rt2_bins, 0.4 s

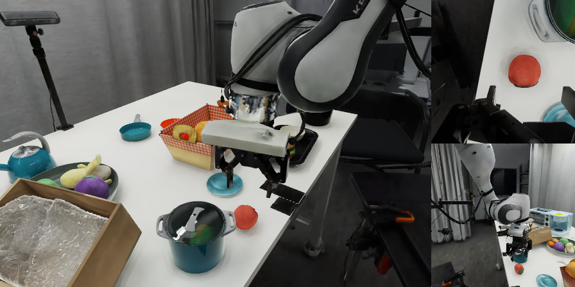R 478 -60 96, 1 2 -100, 97 -26 0, 80. Camera 482 397 459, 12 -87 -48, -99 -13 -2

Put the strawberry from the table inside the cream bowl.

0 128 128 128 128 128 128 25
